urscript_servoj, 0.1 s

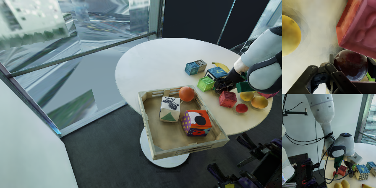R joints -19 23 -3 -141 -12 178 19, 497 -186 22, 20 -11 -97, 49 87 0, 55. Camera 323 445 518, 57 -39 -72, -56 -83 0
servoj([-0.3329, 0.4030, -0.0441, -2.4657, -0.2012, 3.0990, 0.3385])
rq_move(95)

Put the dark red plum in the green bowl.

servoj([-0.3663, 0.2982, -0.0076, -2.4901, -0.1834, 3.0185, 0.3166])
rq_move(211)
